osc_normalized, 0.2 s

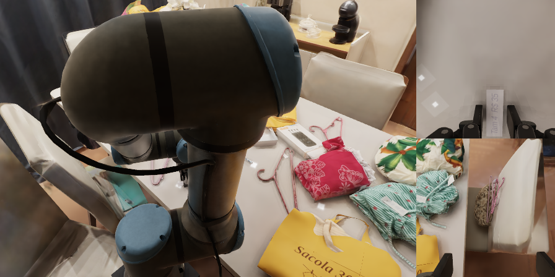R 369 -352 419, 47 2 -88, 1 -100 -2, 88. L 258 477 14, 0 0 -100, -37 -93 0, 29. Camera -119 -4 707, 55 54 -64, 70 -71 1

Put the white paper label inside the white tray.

[0.000, 0.000, 0.000, 0.000, 0.000, 0.000, -1.00, 0.000, 0.000, 0.000, 0.000, 0.000, 0.000, 1.00]
